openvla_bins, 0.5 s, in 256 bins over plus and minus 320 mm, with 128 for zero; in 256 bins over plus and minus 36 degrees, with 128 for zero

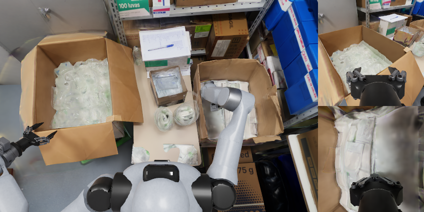R 422 14 1413, 45 32 83, -89 19 41, 0. L -553 107 1059, 42 -45 79, 87 44 -21, 90. Camera 1307, -2 -33 -95

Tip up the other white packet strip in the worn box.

130 130 133 128 128 128 0 128 128 128 128 128 128 255
